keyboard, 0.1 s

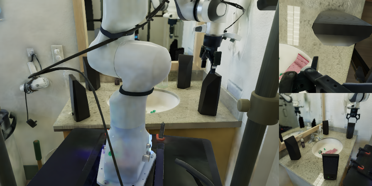R 316 301 938, -3 100 -1, 17 0 -99, 87. Camera 526, 0 40 91, 100 0 0

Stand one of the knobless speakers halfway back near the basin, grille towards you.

> f2
